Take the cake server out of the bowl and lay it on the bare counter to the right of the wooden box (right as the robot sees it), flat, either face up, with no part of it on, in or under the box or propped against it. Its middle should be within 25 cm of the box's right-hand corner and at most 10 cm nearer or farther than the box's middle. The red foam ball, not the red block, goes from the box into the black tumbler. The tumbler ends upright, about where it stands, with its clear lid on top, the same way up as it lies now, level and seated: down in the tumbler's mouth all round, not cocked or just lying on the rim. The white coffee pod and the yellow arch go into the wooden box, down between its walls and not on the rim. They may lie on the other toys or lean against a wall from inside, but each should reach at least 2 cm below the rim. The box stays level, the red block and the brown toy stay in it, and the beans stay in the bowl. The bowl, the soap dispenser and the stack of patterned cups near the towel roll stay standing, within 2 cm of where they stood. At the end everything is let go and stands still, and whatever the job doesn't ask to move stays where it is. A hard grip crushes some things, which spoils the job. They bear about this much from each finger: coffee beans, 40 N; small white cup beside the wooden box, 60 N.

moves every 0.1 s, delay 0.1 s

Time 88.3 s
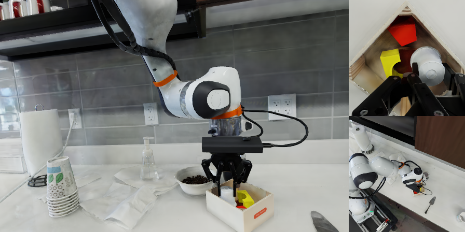C506 R531568377499600500402499522034e460426324

R503503502
R501501502
hold
hold
hold
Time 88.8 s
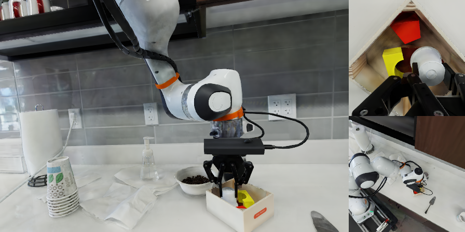C506 R532569378500600500402500522034e461427326

hold
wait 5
R499499499500500500514
R499499499500500500511
R499499499500500500511
R499499499500500500505
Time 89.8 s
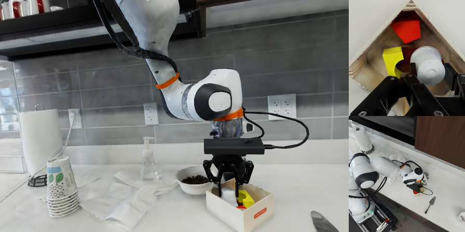C506 R532569378500600500402500522045e461427326

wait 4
R499500498
hold
hold
R499476499
R499453499
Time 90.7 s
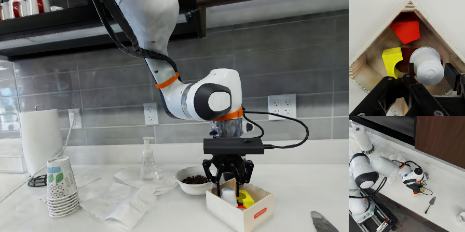C506 R532568378500600500402500522044e459426323

R493434493
R486423486
R476421478
R469425472
R473448477
